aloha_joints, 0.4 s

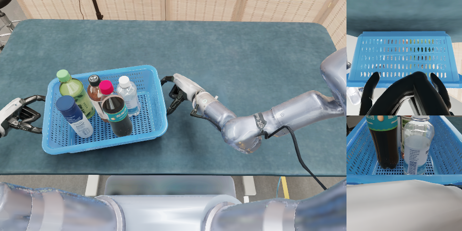R joints 60 -100 10 -93 -33 60 -6, 384 36 84, -19 84 -51, 97 22 0, 96, tips -16 77 132, -24 158 132, -27 83 82, -42 84 70, -57 82 62. L joints -6 -82 -8 -57 106 65 -72, 310 371 85, 22 -96 -19, 98 22 0, 90, tips 21 76 133, 33 154 134, 32 80 79, 45 82 66, 61 82 59. Camera -12 -8 666, 51 1 -86, 4 -100 1
[-0.100, -1.431, -0.139, -1.003, 1.857, 1.140, -1.260, 0.95, 0.021, 0.076, 0.133, 0.033, 0.154, 0.134, 0.032, 0.080, 0.079, 0.045, 0.082, 0.066, 0.061, 0.082, 0.059, 1.048, -1.745, 0.168, -1.631, -0.574, 1.045, -0.097, 1.00, -0.016, 0.077, 0.132, -0.024, 0.158, 0.132, -0.027, 0.083, 0.082, -0.042, 0.084, 0.070, -0.057, 0.082, 0.062]

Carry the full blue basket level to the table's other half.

[-0.104, -1.465, -0.133, -0.953, 1.871, 1.163, -1.286, 1.00, 0.021, 0.077, 0.133, 0.033, 0.153, 0.134, 0.032, 0.080, 0.079, 0.045, 0.082, 0.066, 0.061, 0.082, 0.059, 1.037, -1.754, 0.167, -1.601, -0.609, 1.021, -0.064, 1.00, -0.016, 0.077, 0.132, -0.024, 0.158, 0.132, -0.027, 0.083, 0.082, -0.042, 0.084, 0.070, -0.057, 0.082, 0.062]
